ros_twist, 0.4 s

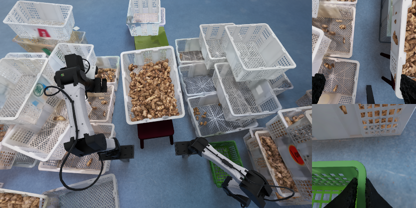R -221 -579 98, 13 -79 -60, -99 -3 -17, 12. L 271 274 607, 44 0 -90, -1 -100 -1, 94. Camera -170 -18 1214, 47 -1 -88, -6 -100 -2

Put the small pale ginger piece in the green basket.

right_twist: {linear: {x: 0.000, y: 0.000, z: 0.001}, angular: {x: 0.00, y: -0.01, z: 0.00}}
right_gripper: {position: 0.032}
left_twist: {linear: {x: 0.000, y: 0.000, z: 0.000}, angular: {x: 0.00, y: 0.00, z: 0.00}}
left_gripper: {position: 0.094}
